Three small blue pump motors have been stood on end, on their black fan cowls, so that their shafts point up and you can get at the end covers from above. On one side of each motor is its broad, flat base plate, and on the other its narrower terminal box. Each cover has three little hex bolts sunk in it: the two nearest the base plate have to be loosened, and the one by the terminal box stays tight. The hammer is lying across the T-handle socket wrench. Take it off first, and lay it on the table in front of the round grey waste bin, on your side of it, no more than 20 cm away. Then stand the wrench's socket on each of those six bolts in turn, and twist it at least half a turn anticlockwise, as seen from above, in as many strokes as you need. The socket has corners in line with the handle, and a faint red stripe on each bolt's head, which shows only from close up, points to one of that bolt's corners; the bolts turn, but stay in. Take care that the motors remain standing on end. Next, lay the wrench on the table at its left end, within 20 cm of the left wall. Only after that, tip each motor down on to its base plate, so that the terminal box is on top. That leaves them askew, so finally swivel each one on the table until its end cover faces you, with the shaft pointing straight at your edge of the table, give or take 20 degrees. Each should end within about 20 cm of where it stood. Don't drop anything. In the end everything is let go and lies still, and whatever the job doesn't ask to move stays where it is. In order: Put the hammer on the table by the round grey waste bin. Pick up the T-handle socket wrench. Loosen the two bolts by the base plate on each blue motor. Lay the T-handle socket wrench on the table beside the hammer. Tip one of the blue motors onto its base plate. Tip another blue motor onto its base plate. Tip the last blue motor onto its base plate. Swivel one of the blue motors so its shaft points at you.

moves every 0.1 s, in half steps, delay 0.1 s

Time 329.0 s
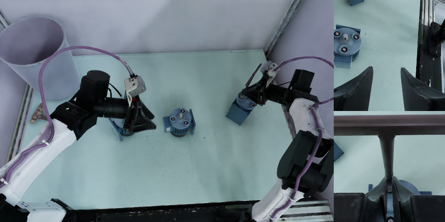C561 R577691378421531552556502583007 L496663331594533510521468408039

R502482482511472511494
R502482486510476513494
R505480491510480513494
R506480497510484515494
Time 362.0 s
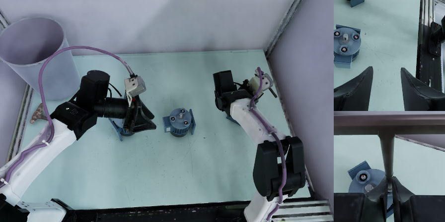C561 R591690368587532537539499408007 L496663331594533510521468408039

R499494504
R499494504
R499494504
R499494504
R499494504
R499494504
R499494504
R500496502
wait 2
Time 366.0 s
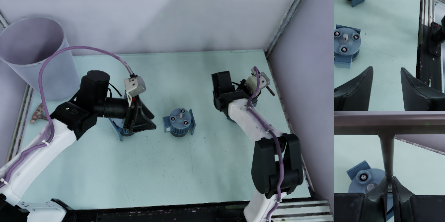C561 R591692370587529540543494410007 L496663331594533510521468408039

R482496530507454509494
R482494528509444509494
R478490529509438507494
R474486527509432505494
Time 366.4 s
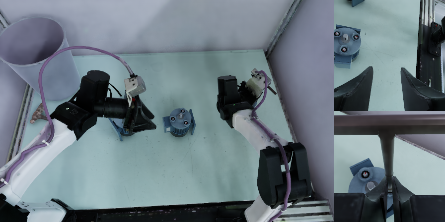C561 R591692370579529553557495418007 L496663331594533510521468408039

R472482527512430504494
R469480524512430504494
R467476524514430504494
R463476521514428504494
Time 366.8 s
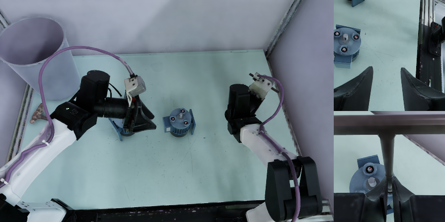C561 R590692371564530571576495435007 L496663331594533510521468408039

R461478517514426504494
R460480515514426502494
R456480512512424502494
R454480510512424502494
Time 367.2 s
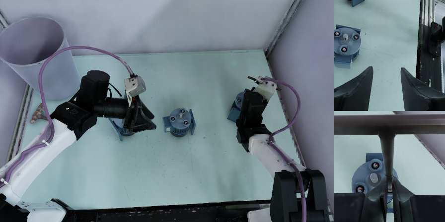C561 R590692371544530585589495456007 L496663331594533510521468408039

R453480506512424502494
R449482501512424502494
R448482499512422500494
R448494499506422503494
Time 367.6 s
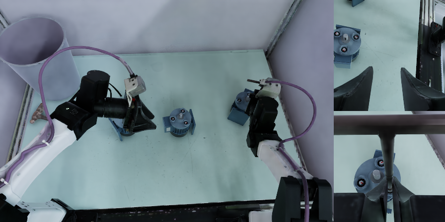C561 R589692371521530593598496479007 L496663331594533510521468408039

R448504499501422504494
R448506495501422504494
R447504491501422504494
R449506489501422506494
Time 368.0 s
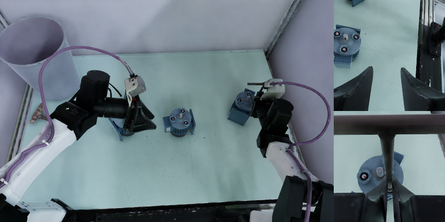C561 R589692371497530595600496504007 L496663331594533510521468408039

R449506485499422506494
R450506481499424508494
R451506477499424508494
R453508476499424510494
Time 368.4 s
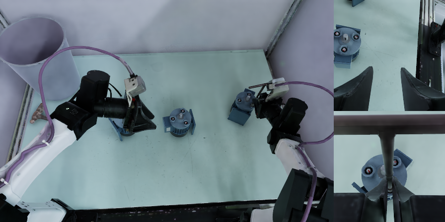C561 R588692371473530592596496529007 L496663331594533510521468408039

R453508472498424512494
R454508468498426514494
R452508463498426514494
R453506460498428516494
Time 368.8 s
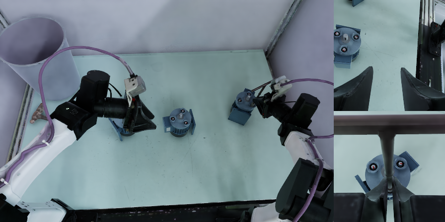C561 R588692371452530582585496552007 L496663331594533510521468408039

R455506458497430520494
R459502458497436522494
R461498461499442524494
R461494461499450524494
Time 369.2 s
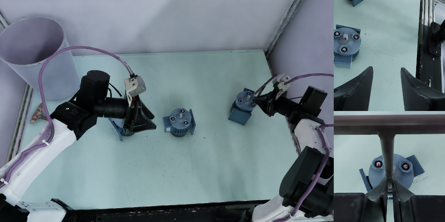C561 R588692371434531568571496571007 L496663331594533510521468408039

R463492461499456524494
R466488465499462524494
R470486470501468526494
R473484474500474528494
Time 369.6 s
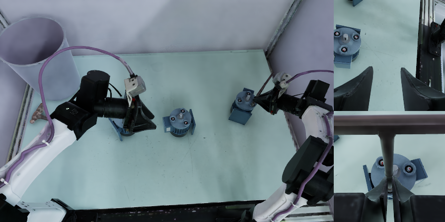C561 R588692371424532557559496581007 L496663331594533510521468408039

R477482479500480528494
R480482483500484528494
R483480490501490526494
R481478487505500525494
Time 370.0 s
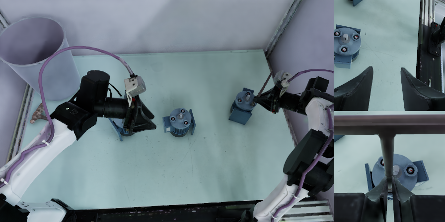C561 R588692371421531552554497584007 L496663331594533510521468408039

R482474486507512523494
R480450481514510518494
R479424479519506511494
R481402479521500509494
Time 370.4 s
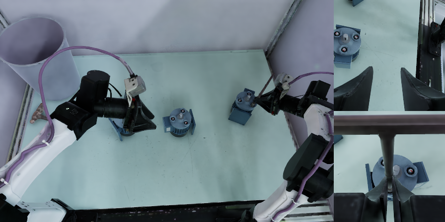C561 R588691370424529558560496580007 L496663331594533510521468408039

R477386477528496504494
R473410462515506506494
R470446454501516510494
R470478450486524514494
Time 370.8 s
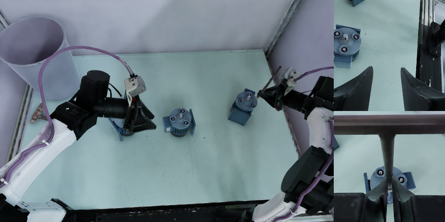C561 R587679367428526564563486576007 L496663331594533510521468408039

R475490458484526514494
R478490469486524512494
R481492477491516511494
R483492478492512511494
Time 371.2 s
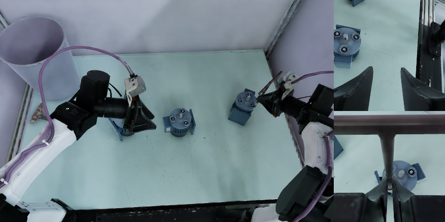C561 R585678363438531572574494567007 L496663331594533510521468408039

R483494478492512511494
R478498469491512511494
R476496467491514511494
R475490473495510509494
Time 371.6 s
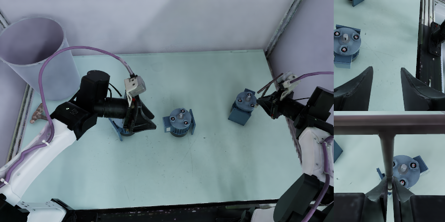C561 R585679361444534576580499560007 L496663331594533510521468408039

R481492479497504508494
R482494486499500508494
R483498488501496506494
R482498486501494506494
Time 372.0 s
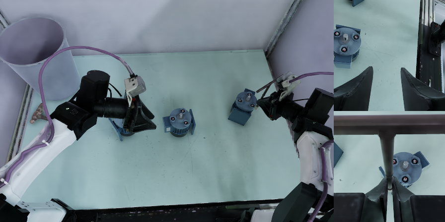C561 R585678360449536578583500555007 L496663331594533510521468408039

R480496485503492506494
R479494487503492506494
R483492490503492506494
R487490494505492505494
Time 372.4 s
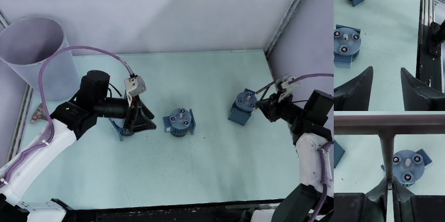C561 R584679359448535577583502555007 L496663331594533510521468408039

R490492497504494503494
R494496497
hold
hold
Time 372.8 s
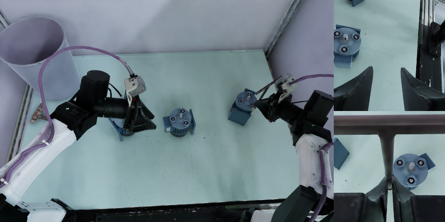C561 R582678358445533577582502558007 L496663331594533510521468408039

hold
hold
R476500483506496501494 L501504492486500502500
R452500465512492500494 L500508484473498503500
R448498463512492500494 L500508482469498502500
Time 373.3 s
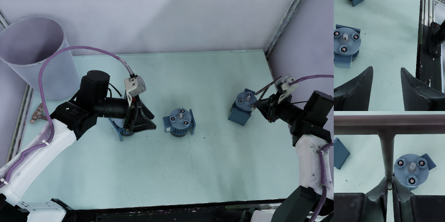C561 R580679356444532576581502559007 L496663331594534509522466409039

R440488464516490500493 L501508478461498503500
R440484468520490501494 L501508474455498504500
R449496471516494502494 L503504476459500503500
R444496466516492502494 L503502474457500502500
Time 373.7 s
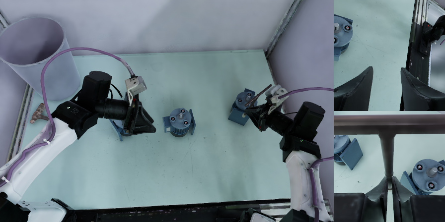C561 R569678348439526575577497564007 L495665329593537506525452416039

R444490468518492500494 L502500470453498502500
R455492476514494500494 L502498472459500503500
R449494471516494500494 L502498472455498502500
R449494471516496500494 L502496470453498502500
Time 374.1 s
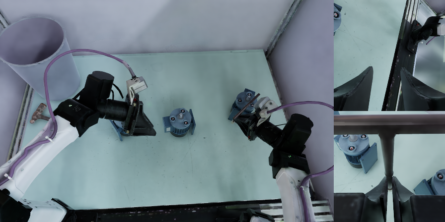C561 R560676342434520572572491568007 L495666326592539501528439426039

R457502474512500502494 L501496474459498503500
R453498474514500502494 L502494472455498502500
R456494478516504500494 L502492472453498504500
R464502485512506502494 L503492476459498503500
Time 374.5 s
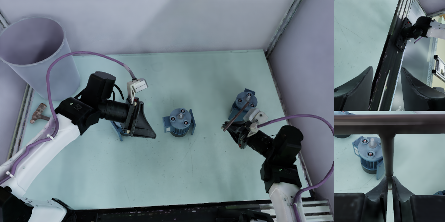C561 R549676335428513568567485573007 L495666323591541497531427439039

R460500481512504502494 L503492474455498504500
R460498483514506502494 L502492472453498504500
R467502488510508501494 L501490474457498502500
R460500483512506502494 L502488472455498504500
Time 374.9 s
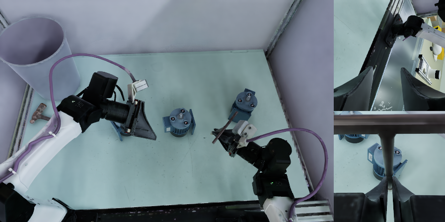C561 R539675327423508563561480577007 L495667321590542492534418454039

R460498485514510502494 L502486472453498504500
R469502492512512502494 L501486476459498505500
R461502487512510502494 L501486474455498504500
R465498491514512502494 L502486472451496506500
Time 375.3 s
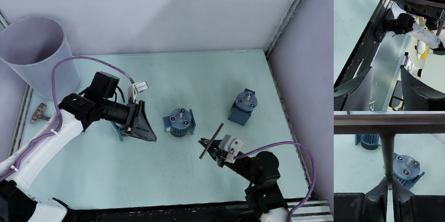C561 R529675319418503558555475579007 L495666318589543488538413470039

R474498499512516502494 L503486474457498504500
R465498491514512502494 L503484474455498504500
R465494493518516502494 L503482474453498506500
R472494500518516502494 L503482476457498504500
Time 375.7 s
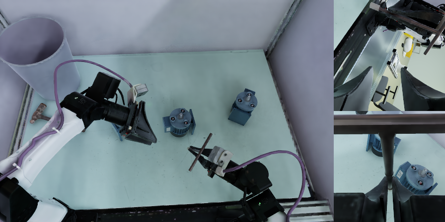C561 R520675313416499554552471581007 L495665316588544483542410487039

R464494501518514500493 L503480474453496506500
R462486509520518503494 L502480472447496507500
R453482520520518503494 L504476472440494508500
R444486525516516502494 L504474472438494510500
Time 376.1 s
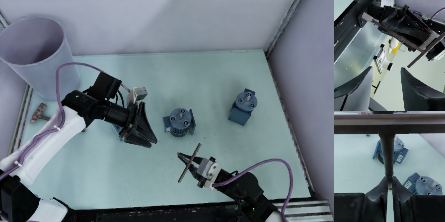C561 R510675306412495548547465581007 L495664314587543478545411506039

R473486539514522504494 L503474474436494510500
R498474544513526508494 L504472472436494512500
R511458538513524510493 L505472474436494512500
R512452530515518512494 L505472474434494513500
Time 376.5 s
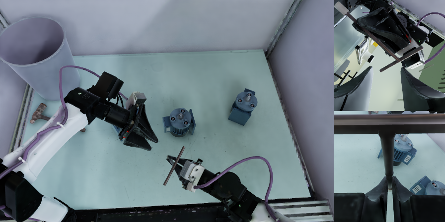C561 R506679309414498551548463580007 L496662313586542472550419530039

R511464524511516509494 L505470476434492513500
R509468523509514507493 L505470476434492513500
R507474521507512507494 L507468479434492513500
R504482517503510504494 L507468481434492513500
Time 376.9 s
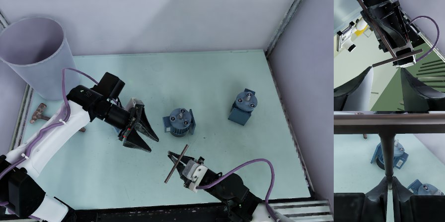C561 R507676310416493554552462576007 L496660311585541467553433552039

R503488510502506502494 L511470481436494514500
R501492506 L515474478438494512500
R498490502 L526480473446496511500
R498492500 L532486472455496508500
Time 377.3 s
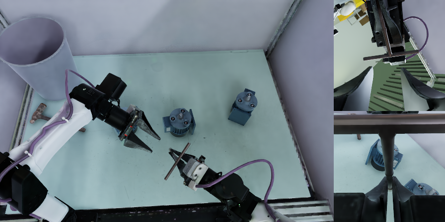C561 R507675312418492557555461574007 L497658310584538461554450568039

R498496500 L527490475465498505500
L523496479474498501500
R498506498 L519492480482500498500
R498506498 L519492480488500496500
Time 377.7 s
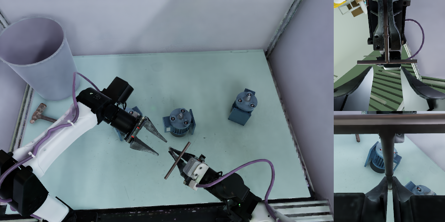C561 R507673312418491557555461574007 L502660308583537459554461575039

R498506498 L517488476491502495500
R498506498 L515488476493502495500
R498506498 L515490478493502495500
R498506498 L513490479495502495500
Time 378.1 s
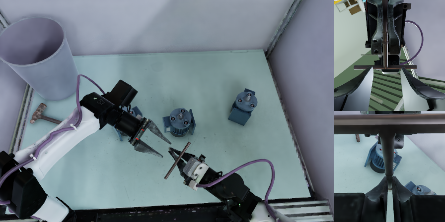C561 R507673312418491557555461574007 L504660307584536458554462575039

R500506500 L509492481494502497500
R500504500 L502490482494502497500
R500504500 L498490484496502497500
R500504498 L496490483
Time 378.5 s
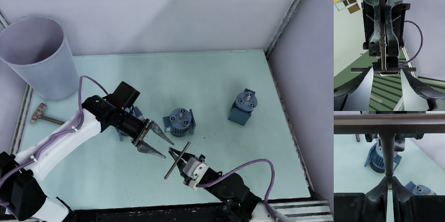C561 R507674312418491557555461574007 L506660307584535459553462576039

R500504498 L496492483496504497500
R500504498 L496492483496504497500
L496492485496504497500
L498494488
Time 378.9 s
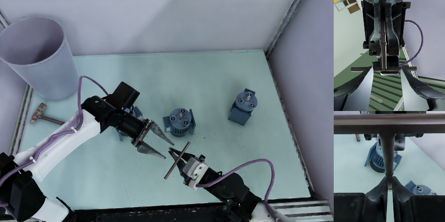C561 R507674312418492557555461574007 L506660306584535458553462575039

L497494492
L499498494
hold
hold
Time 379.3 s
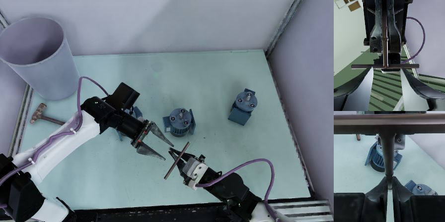C561 R507674312418492557555461574007 L506659305584533457554462575039

hold
hold
hold
hold
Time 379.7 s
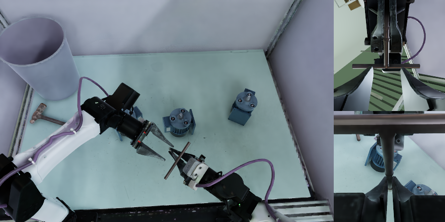C561 R507674312418492557555461574007 L506659304584533457554462575039

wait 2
L508504497
L517508492
L515506494
L519504496
L518500502506496497500
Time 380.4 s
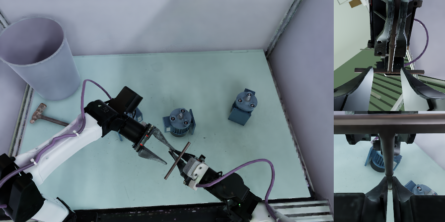C561 R507674312418492557555461574007 L507660302583533454555466576039

L520502501506496497500
L522504501506496499500
L522504503508496499500
L522506505508496499500
